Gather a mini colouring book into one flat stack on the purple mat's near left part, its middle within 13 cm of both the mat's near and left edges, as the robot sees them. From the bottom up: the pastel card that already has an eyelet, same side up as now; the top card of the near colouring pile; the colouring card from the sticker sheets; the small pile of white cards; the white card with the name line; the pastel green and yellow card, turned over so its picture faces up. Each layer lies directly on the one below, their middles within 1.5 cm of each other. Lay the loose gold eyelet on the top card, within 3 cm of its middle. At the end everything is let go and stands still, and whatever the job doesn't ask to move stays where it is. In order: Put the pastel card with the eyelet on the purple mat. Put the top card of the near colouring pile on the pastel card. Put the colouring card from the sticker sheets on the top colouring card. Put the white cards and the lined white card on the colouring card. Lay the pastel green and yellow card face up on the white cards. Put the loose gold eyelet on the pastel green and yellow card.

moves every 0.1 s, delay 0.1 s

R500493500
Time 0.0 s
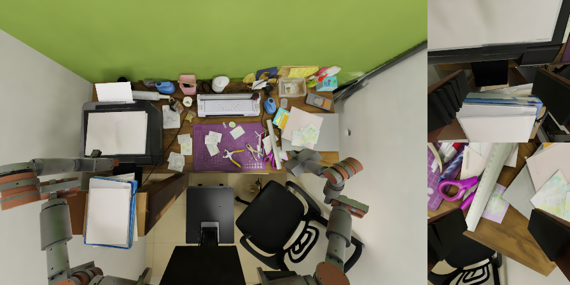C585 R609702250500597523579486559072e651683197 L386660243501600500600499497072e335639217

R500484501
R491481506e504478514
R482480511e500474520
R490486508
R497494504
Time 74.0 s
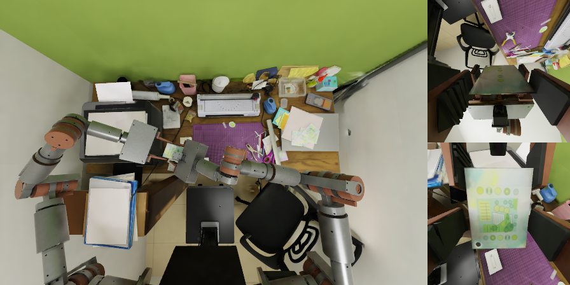C585 R462653254431567526534499594069e587622230 L456648256578557474533499595061e346626223

R500500499500500500495
R500500500500500500495
R500500500500500500495
R500500500500500500495
R500500500500499499495
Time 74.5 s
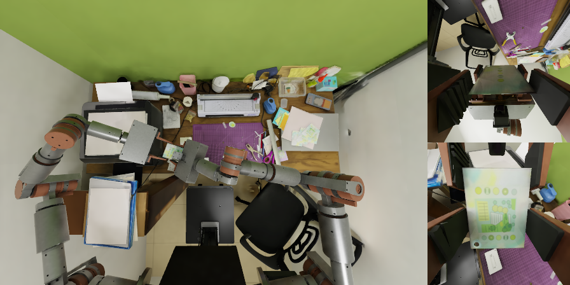C585 R462653254431567526534499594062e587622230 L456648256577558474533499594061e346626223

R500500500500500500495
R499500500500500500495
R500500500500500499495
R500500500500500500507
hold
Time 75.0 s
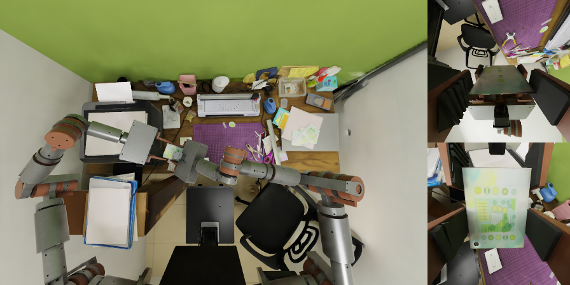C585 R462653254431568526534499594060e587622230 L456648256577558473533499594061e346626223

hold
hold
L500500500499500500514
L500500500499500500511
hold
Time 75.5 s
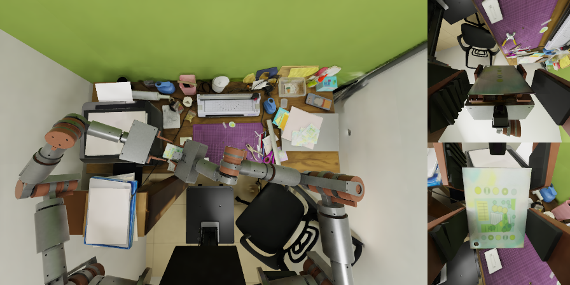C585 R462653254431568526534499594060e587623230 L456648256577558473533500595070e346626224

hold
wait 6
R503516500500499496500e497507500
R514558500500495485500e489524500
R528602494498490473500e481544498
R539623481495485466500e476556494
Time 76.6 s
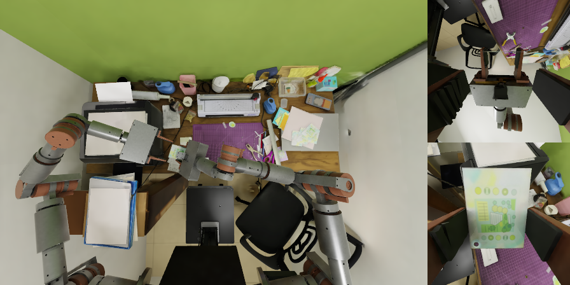C585 R467670254442578522527493596060e584629229 L456648256577557473533500595071e346626224

R545620468493483467500e476558489
R541596463491484473500e482550487
R527558472493489483500e487531490
R509521488497496494500e495512496
R501504497
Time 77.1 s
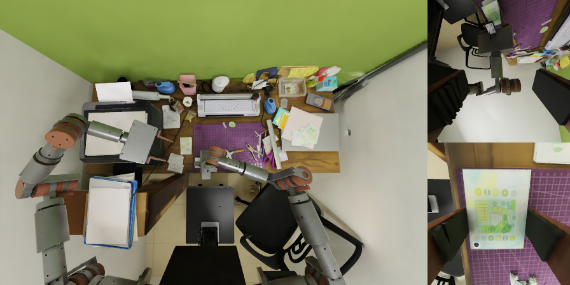C585 R486717241482598503499497600060e575652225 L456648256577557473533500595071e346626224

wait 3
R500501501
hold
R500502501
R500502501500500501500
R501502501
R500503501
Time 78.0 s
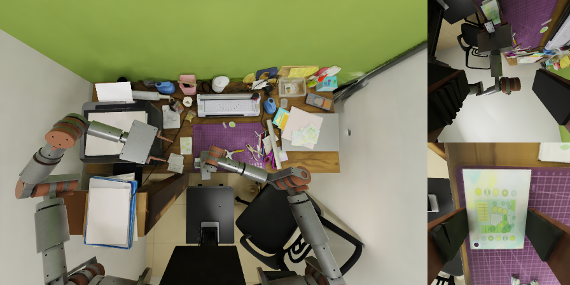C585 R486719240482598502498497600060e575653224 L456648256577557473533500595071e346626224

R500503501
R500502501499500501500
R501502501
R501503502
R500503501
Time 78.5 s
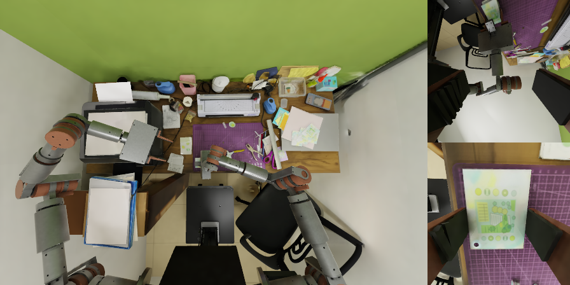C585 R486720241481598501498498600060e575654224 L456648256577557473533500595071e346626224

hold
hold
hold
hold
R500500501500500500514
R500500500500500500512
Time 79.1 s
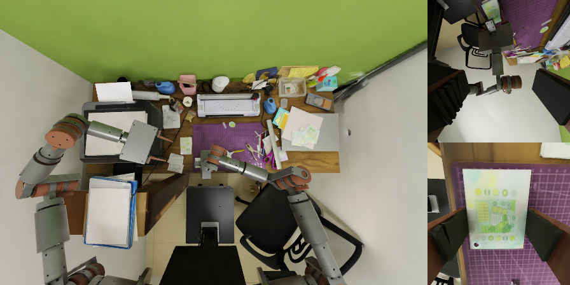C585 R486720241481598501498498600065e575654224 L456648256577557473533500595071e346626224

hold
hold
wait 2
R500493500
R500486500
R500490501
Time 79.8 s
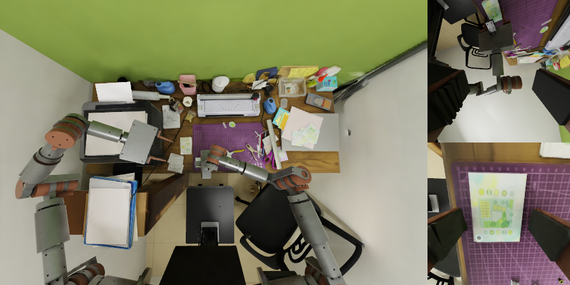C585 R486719241481598501498499600072e575654224 L456648256577557473533500595071e346626224

R500497501
hold
hold
R506492506500500500460
R513485513500500500460
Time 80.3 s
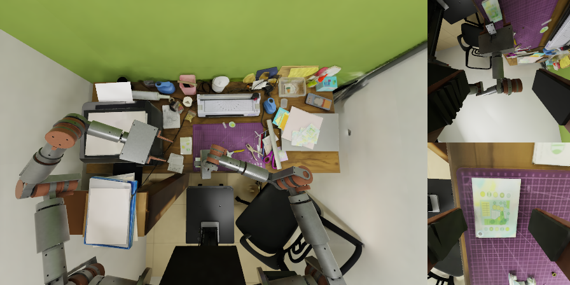C585 R487717242481598501498498600062e576652225 L456648256577557473533500595071e346626224

R515482517500500501477
R515482516500500501491
R508490509
R502497503
hold
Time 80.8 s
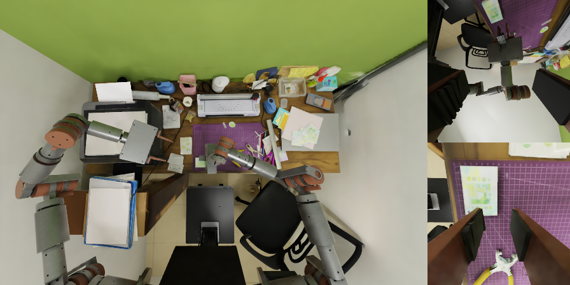C585 R493709248480598501499498600029e583649227 L456648256577557473533500595071e346626224

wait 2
R522512527499506501500e516505502
R569533575499516502500e550514504
R586538581499518502500e556515503
R547519538499509500500e529507500
R509503506
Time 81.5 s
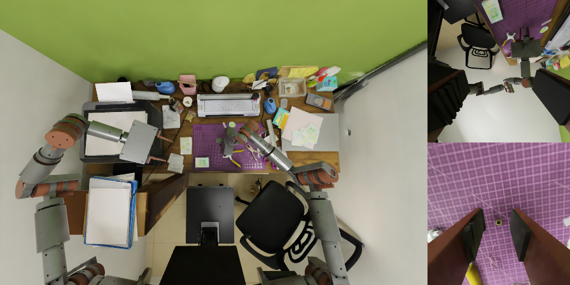C585 R516720272479598504516500599029e597653228 L456648256577557473533500595071e346626224

hold
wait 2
R499501499
R498502498
R498502498
R498501498
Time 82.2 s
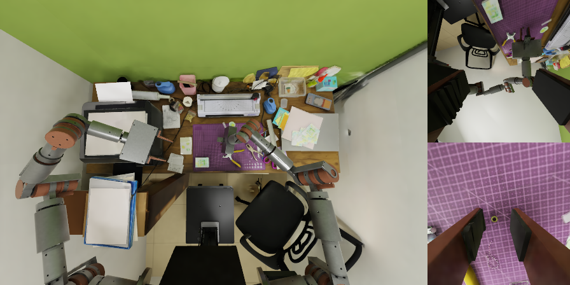C585 R517721273479598504517500599029e598653228 L456648256577557473533500595071e346626224

R499501498
R499502499
R499502499
hold
R499501500
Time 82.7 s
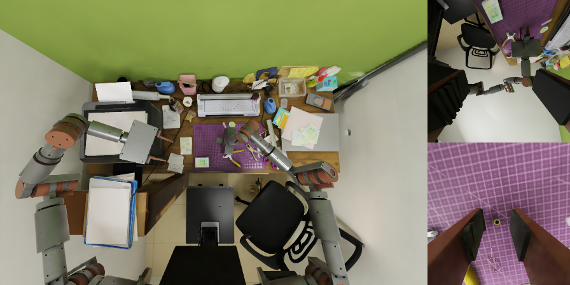C585 R516721272478598504516500599029e597653228 L456648256577557473533500595071e346626224

R500502500
R500502500
R500502500
R500503500
R500503500
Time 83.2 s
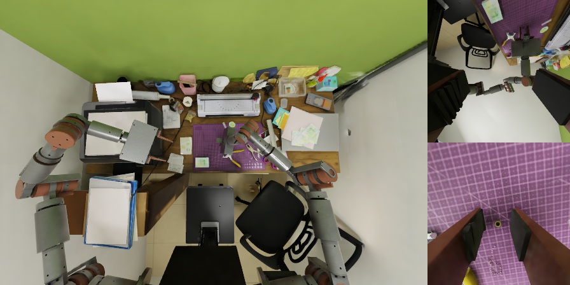C585 R516722272478598504516500599029e597654228 L456648256577557473533500595071e346626224

R500502500
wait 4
R500501500
R500502500
R500502499
hold
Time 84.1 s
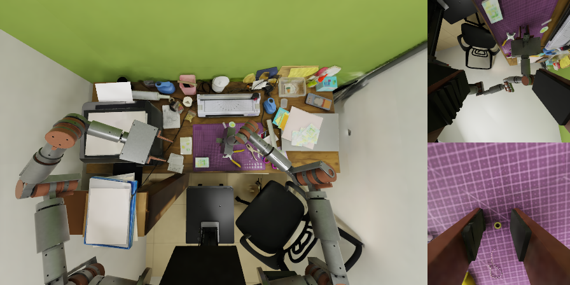C585 R516723272478598504517500599029e597654228 L456648256577557473533500595071e346626224

hold
hold
hold
R500500500500500500479
R500500500500501500479
R500500500500500500495
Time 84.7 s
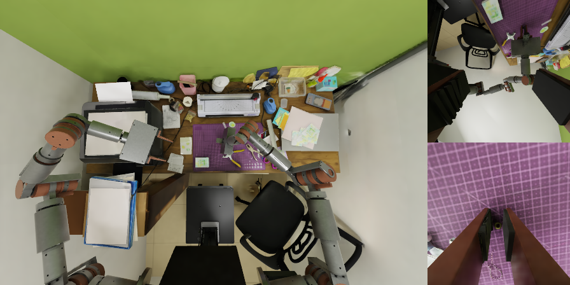C585 R516723272478598504517500599010e597654228 L456648256577557473533500595071e346626224

hold
hold
hold
R500493500
R500486500
R493483495
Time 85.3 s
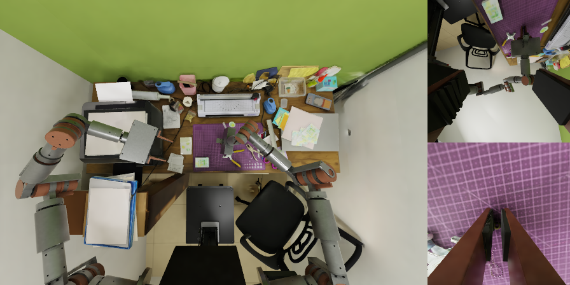C585 R516722271479598503516500599008e597654228 L456648256577557473533500595071e346626224

R486482488
R484482486
R484482486
R491490493
R498498499
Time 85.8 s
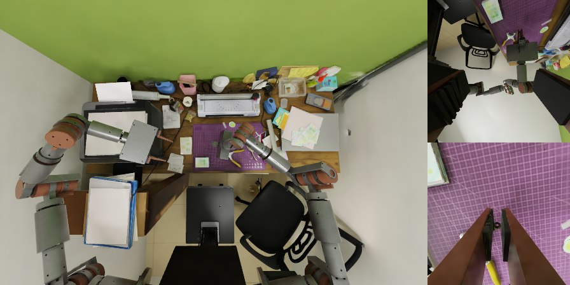C585 R509713266479598504516500599008e593650229 L456648256577557473533500595071e346626224

hold
hold
R482504486e488503498
R446512455e461509493
R422514429e443512487
R437510437e452509487
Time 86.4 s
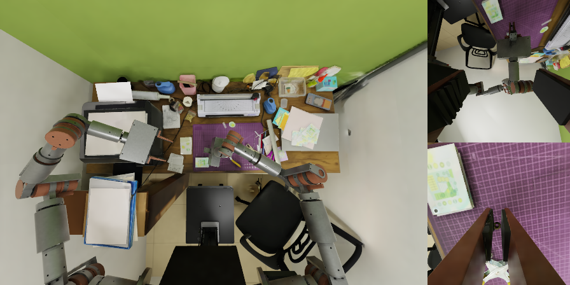C585 R494716253479598504518500598008e585652227 L456648256577557473533500595071e346626224

R473504471e480504493
R495501495
hold
hold
hold
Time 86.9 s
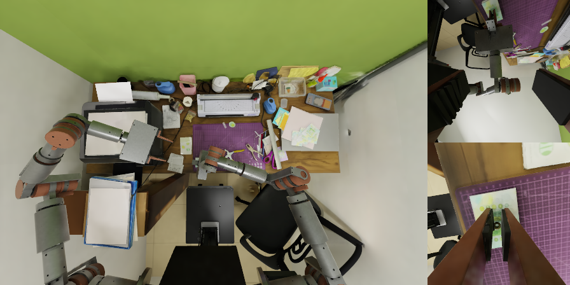C585 R482717241478598504517500599008e574654224 L456648256577557473533500595071e346626224

R500501500
R500502500
R500502500
R501502500
R501503500
R500503500
R500503500
R500502500
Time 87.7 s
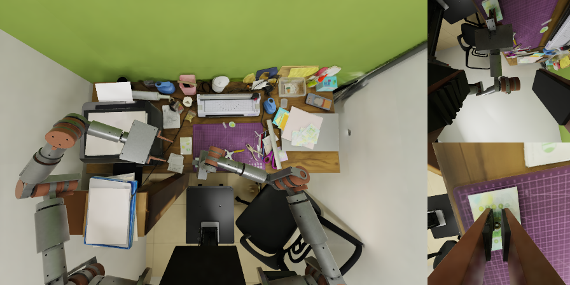C585 R483718241478598504517500599008e574654224 L456648256577557473533500595071e346626224

R500502500
R500503501
R501503501
R501503500
R500502500
